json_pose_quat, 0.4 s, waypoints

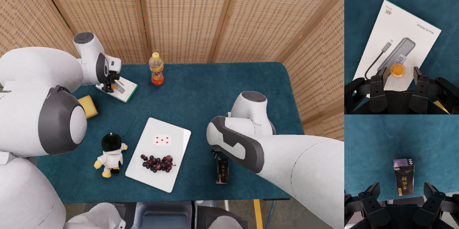R 299 -226 100, -41 -1 -91, -4 -100 3, 76. L 607 336 52, -1 0 -100, -100 -8 1, 46. Camera 169 -7 878, 35 3 -93, 10 -100 1
{"right": {"position": [0.299, -0.226, 0.100], "rotation": [0.008, 0.978, -0.022, -0.207], "gripper": 0.076}, "left": {"position": [0.607, 0.336, 0.052], "rotation": [0.002, 0.734, -0.679, -0.002], "gripper": 0.046}}

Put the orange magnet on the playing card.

{"right": {"position": [0.300, -0.232, 0.085], "rotation": [0.000, 0.977, -0.006, -0.215]}, "left": {"position": [0.613, 0.336, 0.043], "rotation": [0.000, 0.734, -0.679, 0.001]}}
